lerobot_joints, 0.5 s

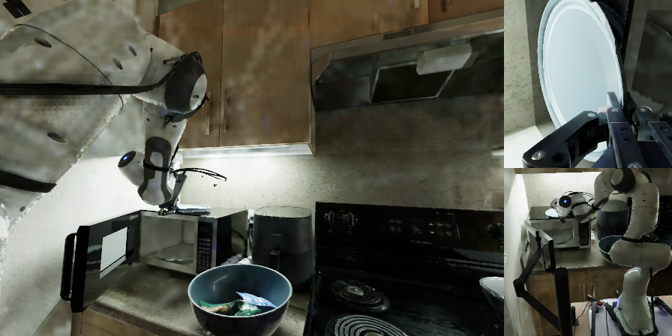R joints -18 28 51 -109 -106 149 13, 678 343 293, 81 11 -58, -58 -7 -82, 9. Camera -44 -309 423, 92 37 7, 37 -93 2
{"j1.pos": -18.1, "j2.pos": 28.0, "j3.pos": 51.2, "j4.pos": -109.3, "j5.pos": -105.9, "j6.pos": 148.9, "j7.pos": 12.9, "grip.pos": 10}

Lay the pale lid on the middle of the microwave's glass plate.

{"j1.pos": -24.6, "j2.pos": 10.9, "j3.pos": 56.2, "j4.pos": -122.2, "j5.pos": -98.8, "j6.pos": 155.4, "j7.pos": 16.4, "grip.pos": 0}
